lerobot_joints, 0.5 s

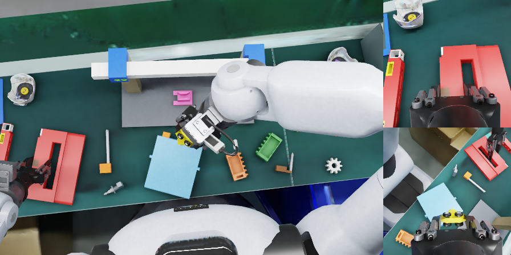R joints -100 -59 76 127 62 -13 -43, 266 -4 269, -9 35 -93, 78 61 16, 46. L joints 138 -23 -63 -118 -62 25 -5, 288 406 11, 48 -12 -87, -25 -97 0, 46. Camera 120 -3 1273, 17 -2 -99, -11 -99 0
{"right_j1.pos": -100.5, "right_j2.pos": -58.7, "right_j3.pos": 75.7, "right_j4.pos": 127.3, "right_j5.pos": 62.1, "right_j6.pos": -12.7, "right_j7.pos": -43.0, "right_grip.pos": 51, "left_j1.pos": 137.7, "left_j2.pos": -23.4, "left_j3.pos": -63.1, "left_j4.pos": -118.2, "left_j5.pos": -62.2, "left_j6.pos": 25.1, "left_j7.pos": -4.5, "left_grip.pos": 51}

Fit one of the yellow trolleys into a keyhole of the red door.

{"right_j1.pos": -100.5, "right_j2.pos": -58.7, "right_j3.pos": 75.7, "right_j4.pos": 127.3, "right_j5.pos": 62.1, "right_j6.pos": -12.7, "right_j7.pos": -43.0, "right_grip.pos": 0, "left_j1.pos": 137.6, "left_j2.pos": -23.4, "left_j3.pos": -63.5, "left_j4.pos": -118.4, "left_j5.pos": -62.5, "left_j6.pos": 25.6, "left_j7.pos": -4.3, "left_grip.pos": 0}
